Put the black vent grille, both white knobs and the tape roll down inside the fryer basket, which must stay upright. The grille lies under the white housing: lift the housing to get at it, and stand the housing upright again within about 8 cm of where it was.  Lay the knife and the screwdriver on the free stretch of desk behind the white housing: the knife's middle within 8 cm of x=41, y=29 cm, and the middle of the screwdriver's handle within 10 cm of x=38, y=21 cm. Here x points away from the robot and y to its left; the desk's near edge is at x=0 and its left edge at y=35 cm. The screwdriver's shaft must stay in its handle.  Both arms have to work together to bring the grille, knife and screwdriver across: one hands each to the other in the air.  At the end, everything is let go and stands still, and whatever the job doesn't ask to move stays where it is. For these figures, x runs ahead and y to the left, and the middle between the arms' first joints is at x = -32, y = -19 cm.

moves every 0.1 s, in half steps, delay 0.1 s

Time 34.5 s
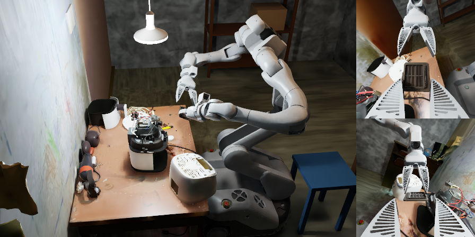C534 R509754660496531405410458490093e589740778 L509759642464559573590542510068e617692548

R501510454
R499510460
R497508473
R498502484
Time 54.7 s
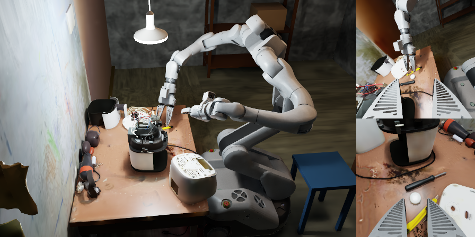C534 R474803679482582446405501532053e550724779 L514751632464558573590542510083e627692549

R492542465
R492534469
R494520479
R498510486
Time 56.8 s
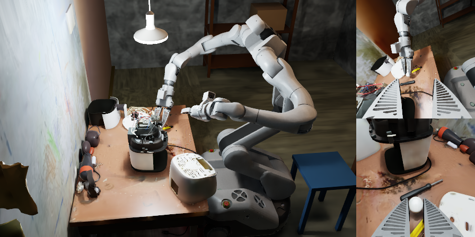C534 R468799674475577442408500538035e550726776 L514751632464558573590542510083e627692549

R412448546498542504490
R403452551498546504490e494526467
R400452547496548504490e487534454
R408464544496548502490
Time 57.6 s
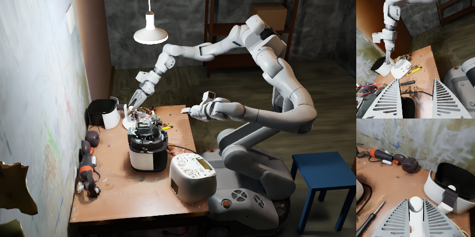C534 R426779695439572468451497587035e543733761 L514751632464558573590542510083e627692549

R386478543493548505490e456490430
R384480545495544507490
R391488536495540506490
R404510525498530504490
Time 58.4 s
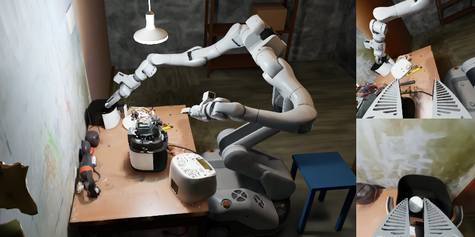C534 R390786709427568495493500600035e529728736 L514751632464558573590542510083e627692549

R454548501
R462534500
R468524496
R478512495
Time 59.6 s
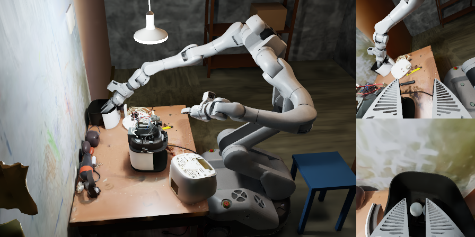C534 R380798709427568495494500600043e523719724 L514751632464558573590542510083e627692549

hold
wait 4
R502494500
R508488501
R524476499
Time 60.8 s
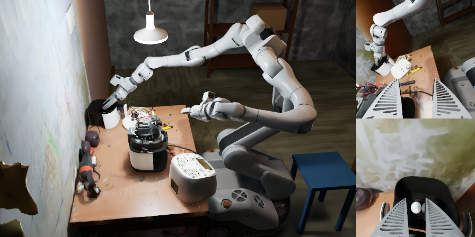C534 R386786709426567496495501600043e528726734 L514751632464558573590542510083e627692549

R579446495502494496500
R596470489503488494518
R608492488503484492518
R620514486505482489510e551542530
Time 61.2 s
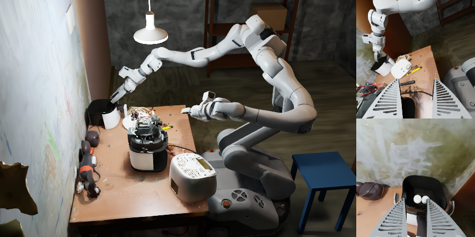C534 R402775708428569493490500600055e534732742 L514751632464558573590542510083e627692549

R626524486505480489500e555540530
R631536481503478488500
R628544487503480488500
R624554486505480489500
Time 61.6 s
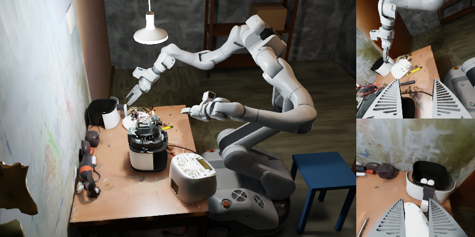C534 R425777705434573485478499597060e545739750 L514751632464558573590542510083e627692549

R620562486505480489500e560510571
R618566487503480488500e561500584
R611566499505482489500
R606562492503482488500
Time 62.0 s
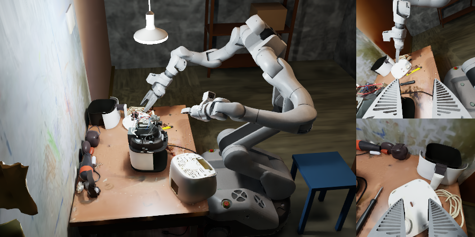C534 R448788702441578479465499594060e557742761 L514751632464558573590542510083e627692549

R596558489501484490500e547486560
R569542496503488492500e532476558
R544528499503492494500
R520512498
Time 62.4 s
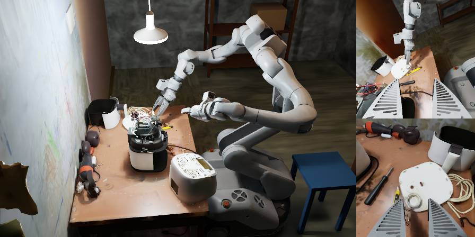C534 R463797701448581475456499590060e565740770 L514751632464558573590542510083e627692549

R513508495e505494511
R506504497
R505502494
R503500492
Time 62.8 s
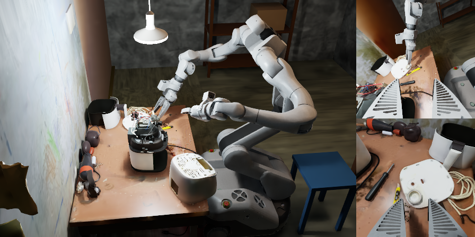C534 R465798701448582475455499590060e565739772 L514751632464558573590542510083e627692549

R503500492
R503500494
hold
hold
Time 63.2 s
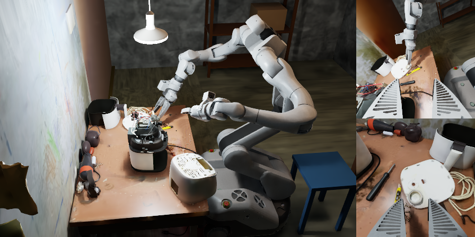C534 R465798701449582475455500589060e565739772 L514751632464558573590542510083e627692549

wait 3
R496508498
R491516495
R475530493
R465542488e487500492
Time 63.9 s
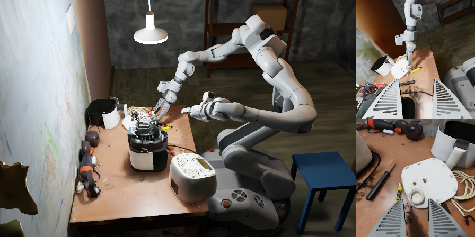C534 R465801700450582474455500589060e565739772 L514751632464558573590542510083e627692549

R465538488e485498492
R462526496
R476514497
R488508497
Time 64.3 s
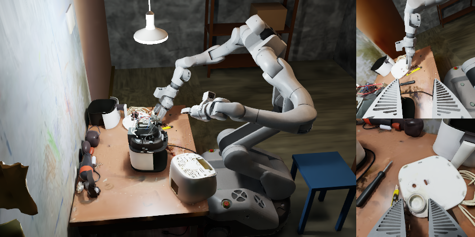C534 R460809697450582474455500589060e562740769 L514751632464558573590542510083e627692549

R492502501500502502477
R494500501500502502477
R496498504500500502489
R497500506502500502494
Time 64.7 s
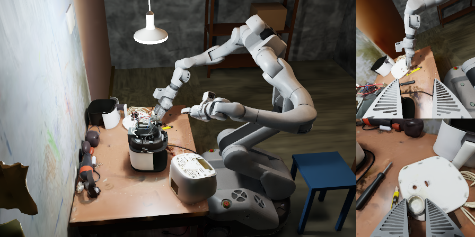C534 R458809696449582474455501589044e562740769 L514751632464558573590542510083e627692549

R497500506502500500494
R497502506502502500494
R500502502500500500504
hold
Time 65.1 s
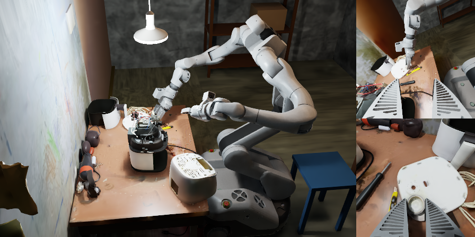C534 R458809697449582474455500589044e562740769 L514751632464558573590542510083e627692549

hold
hold
hold
R498490502
R498480502500500504500
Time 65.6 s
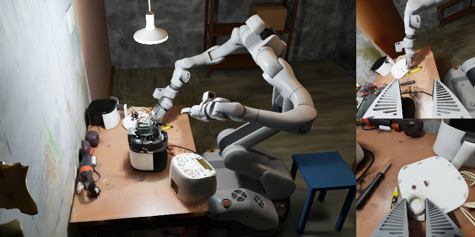C534 R458809697449582474455500589044e562740769 L514751632464558573590542510083e627692549

R494460501497502508500
R492448503495504507500
R467436508495510507500
R446428514497514510500
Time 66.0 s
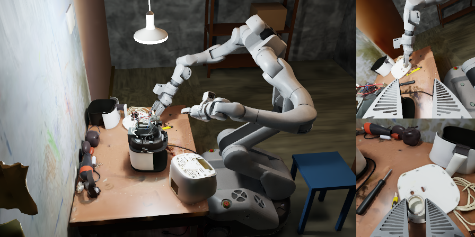C534 R456801698444579474457500591044e562739770 L514751632464558573590542510083e627692549

R415424518497520510500
R397426522497524510500
R383428523497526510500
R379432522495528507500
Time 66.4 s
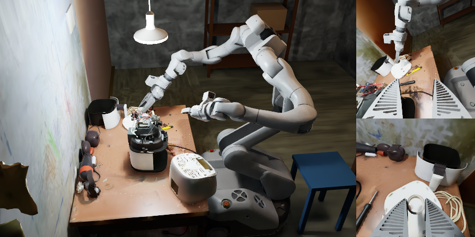C534 R439788704436575483472498596044e554739764 L514751632464558573590542510083e627692549

R375446522495528507500
R371454519495526509500
R370468523497526510500
R373478520497524508500
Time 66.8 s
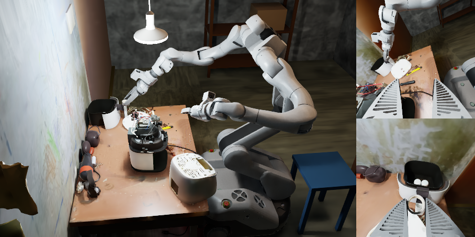C534 R415780711430571495492498600044e541735752 L514751632464558573590542510083e627692549

R390502511497518506500e448472426
R403518507497514506500e458474431
R428548494496508502500
R438558493
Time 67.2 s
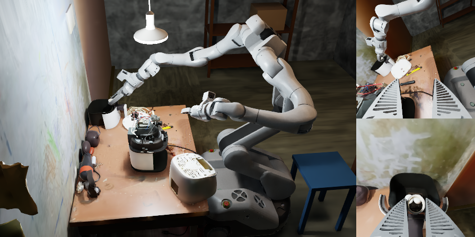C534 R394784715427568504504499600044e532730740 L514751632464558573590542510083e627692549

R448556496
R454554497
R460538493
R469526492
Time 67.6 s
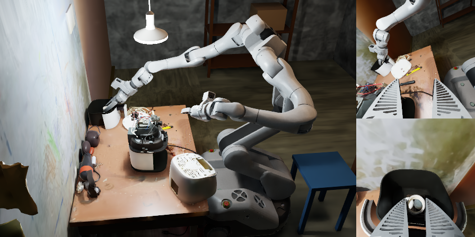C534 R385797715427569504505499600044e527725731 L514751632464558573590542510083e627692549

R477512491
R485504492
R491498493500498502514
R494494495500498502510
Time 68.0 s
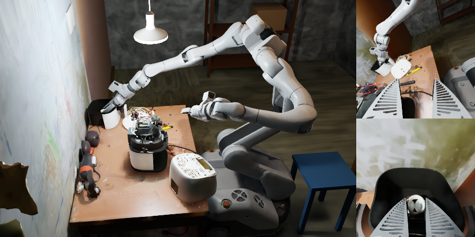C534 R381800715427568504505500600045e524720724 L514751632464558573590542510083e627692549

R496494498500500502506
hold
hold
hold
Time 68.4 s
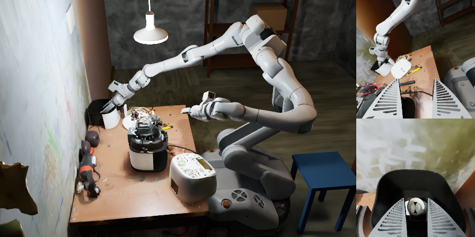C534 R381799714426568504505500600053e524721724 L514751632464558573590542510083e627692549

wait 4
R504494498
R510488499
R526472501
R538458504
R552440504
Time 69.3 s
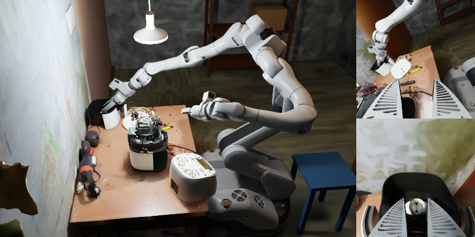C534 R383794713426567504505500600053e526724729 L514751632464558573590542510083e627692549

R562428503500498496500
R575436493500494496500
R585446482502492498500
R601478463502490496486e552552506
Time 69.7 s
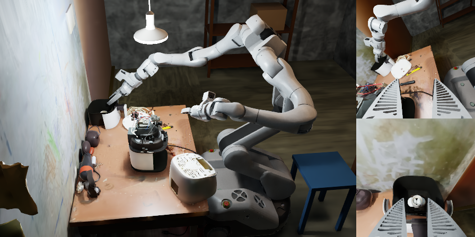C534 R395779712427568502503501600053e532731739 L514751632464558573590542510083e627692549

R611500448503486494486e559556491
R625524430503482492494
R625526426501482492500
R623528430501482494500
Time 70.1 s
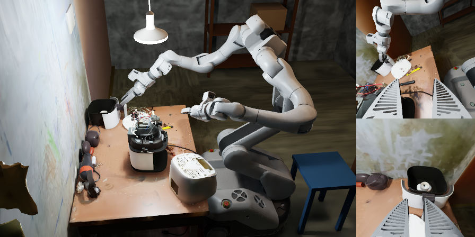C534 R416777702428570497495499600038e544741738 L514751632464558573590542510083e627692549

R628534422501480494500e591554408
R628544418499480492500
R626548418499480492500
R618554433501482492500
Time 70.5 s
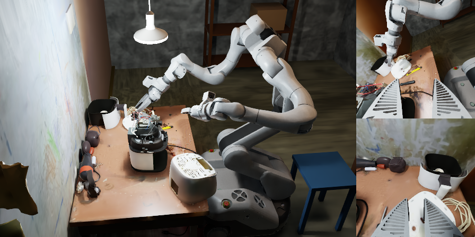C534 R440783688431572488482500598038e560750726 L514751632464558573590542510083e627692549

R618560435501482492500
R616560439503484494500
R613560443503484494500
R600554449501486494500
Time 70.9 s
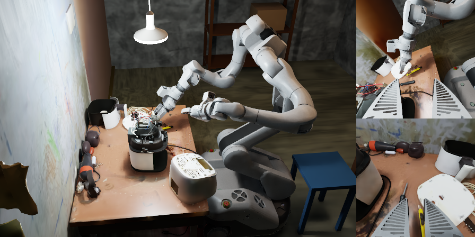C534 R462793674436575480470500595038e576755726 L514751632464558573590542510083e627692549

R587548458500488496500e565508510
R562534471500492496500e548504502
R545524477500494496500
R519510488
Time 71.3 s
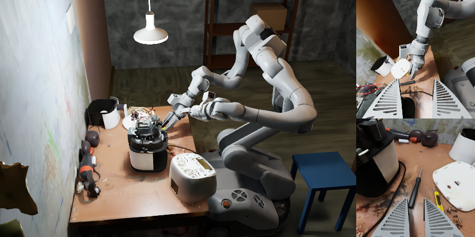C534 R477801667440576476463500593038e587757728 L514751632464558573590542510083e627692549

R506504497
hold
hold
R494508497
R489516495
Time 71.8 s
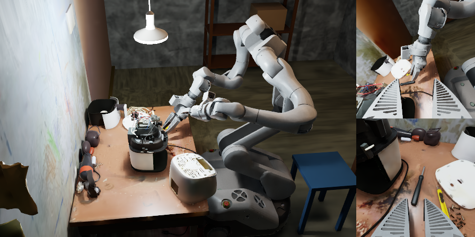C534 R479802665440577476463500593038e587757729 L514751632464558573590542510083e627692549

R473530491
R461538487
R461536491
R464530494
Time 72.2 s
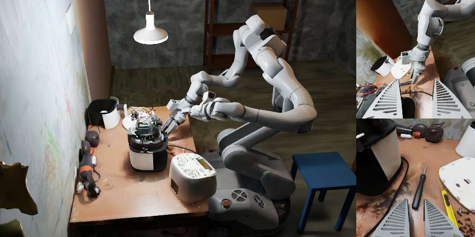C534 R475809663441577476462501593038e585757730 L514751632464558573590542510083e627692549

R476518495
R486508498e497500494
R492500499500500502462e501500492
R498500498500500500462
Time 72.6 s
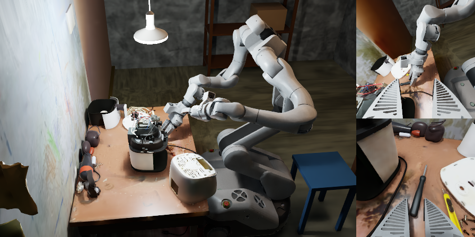C534 R471812662440576476463500593030e582757731 L514751632464558573590542510083e627692549

R500502502500500498479
R500502504500500498482
R500502504500500500483
R500502502500500500483
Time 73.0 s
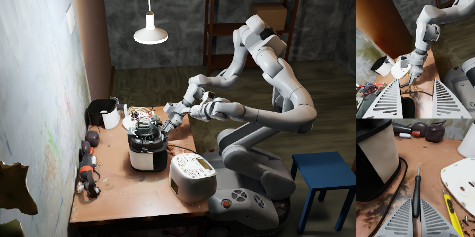C534 R471812662440576476462500593018e582757730 L514751632464558573590542510083e627692549

hold
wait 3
R500492502
R500484502500500502490
R504462500499498506490
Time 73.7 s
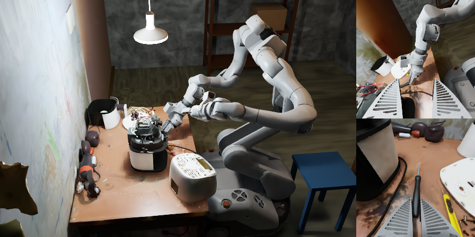C534 R470811663440576476463500593018e582757731 L514751632464558573590542510083e627692549

R510444501497494508490
R524436515501484508490
R537434526507474509490
R556440539515462508490
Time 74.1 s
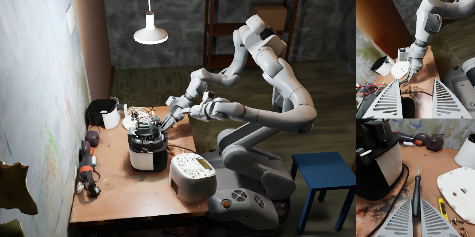C534 R474800664438573471456497590018e582756736 L514751632464558573590542510083e627692549

R565444548519454506490
R566446558521450506490
R552442572525452509490
R561444567525450509490e435388658
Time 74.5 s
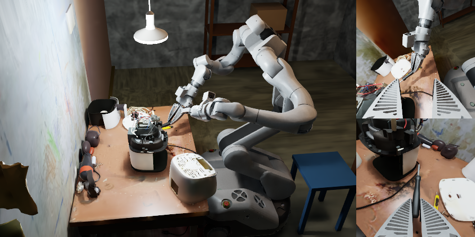C534 R488790672448576461430488570018e575749760 L514751632464558573590542510083e627692549

R557442567523452509490
R555444551521450508490 L500502500500500502460
R552448536519450510490e477340610 L500502500498500502460
R538452500513450512490e481366576 L500506500494498499472
